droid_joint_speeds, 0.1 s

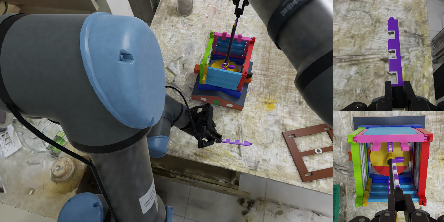R joints -61 -122 -60 -94 95 33, 650 -19 385, -13 1 -99, -8 -100 0, 11. L joints -85 -116 -147 -15 46 92, 331 -25 95, -4 -70 -72, -99 -5 11, 14. Camera 91 7 885, 36 21 -91, 23 -96 -13

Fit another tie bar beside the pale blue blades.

[0.01, -0.01, -0.02, 0.04, 0.00, 0.01, 1.00, 0.01, 0.20, 0.06, -0.27, 0.03, -0.20, 1.00]
